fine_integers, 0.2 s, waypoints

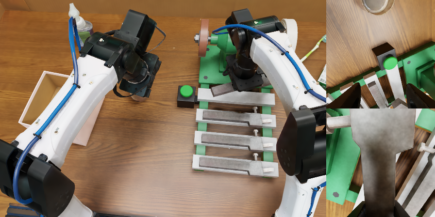R 402 -155 138, 9 -5 -99, -94 -32 -7, 24. L 365 92 217, 32 -17 -93, 88 -32 36, 43. Camera -4 2 846, 42 7 -91, 5 -100 -6
40168,-15453,13822,-25351,18187,-1611,2446,36521,9206,21693,22994,15962,2422,4321

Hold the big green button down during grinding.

40630,-14497,12216,-23188,21400,-1585,0,36061,9186,22727,22789,15379,2420,4347
